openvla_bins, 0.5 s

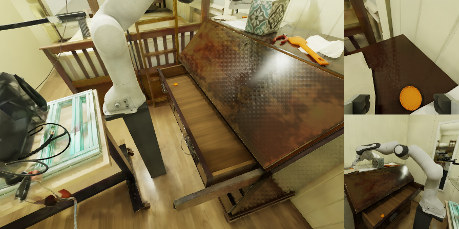R 458 -659 912, 22 9 97, 97 12 -23, 72. Camera 772, -9 -71 -70

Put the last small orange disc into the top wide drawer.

138 127 135 127 127 128 144
